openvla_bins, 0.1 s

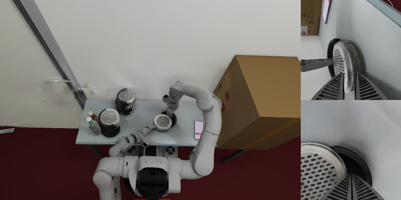R 163 128 1417, -2 52 85, 75 -56 36, 0. L 36 217 1340, 62 -21 75, -41 73 54, 23. Camera 1295, 3 -53 -85

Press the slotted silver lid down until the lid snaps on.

128 128 128 128 128 128 0 129 128 128 128 128 128 51
